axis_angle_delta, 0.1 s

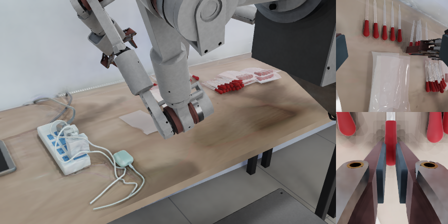R 598 -22 28, 7 -1 -100, -25 -97 -1, 8. L 574 187 179, 47 -57 -67, 1 -75 66, 77. Camera -372 612 569, 74 -45 -50, -53 -85 -1

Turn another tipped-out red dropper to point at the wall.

right position: 0.3 -0.2 0.0; rotation: -0.09 -0.15 0.99 3.0; gripper: 0.4
left position: 0.0 0.0 0.0; gripper: 7.8
